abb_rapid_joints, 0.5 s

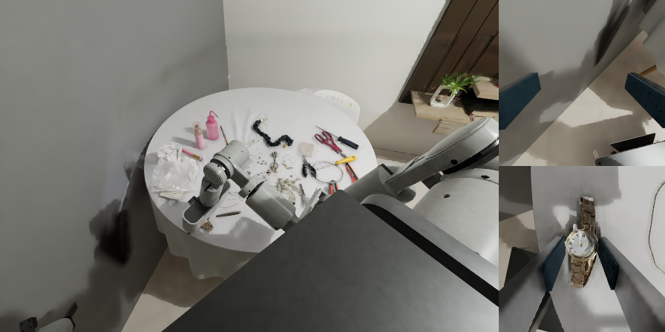R joints -71 97 74 -96 -1 98 1, 455 -167 20, 29 9 -95, 28 -96 0, 35. L joints -80 -92 115 -98 19 45 -18, 502 304 -61, 70 -15 -69, -20 -98 1, 94. Torso joints 238. Base. Head -38 47. Camera 47 -38 719, 53 -43 -73, -63 -78 0
T_ROB_R: MoveAbsJ [-70.8,97.0,73.7,-95.7,-1.4,98.4,0.9], vmax, fine, tool0;
T_ROB_R: g_MoveTo 35.2;
T_ROB_L: MoveAbsJ [-80.0,-92.5,114.9,-97.9,18.8,45.0,-18.1], vmax, fine, tool0;
T_ROB_L: g_MoveTo 94.0;
Set_torso [238.2];
Set_base [0.0,0.0,0.0];
Set_head [-38.4,47.0];

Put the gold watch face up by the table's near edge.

T_ROB_R: MoveAbsJ [-70.2,95.5,72.1,-94.9,0.3,97.7,2.8], vmax, fine, tool0;
T_ROB_R: g_MoveTo 28.0;
Set_base [-0.2,0.1,0.0];
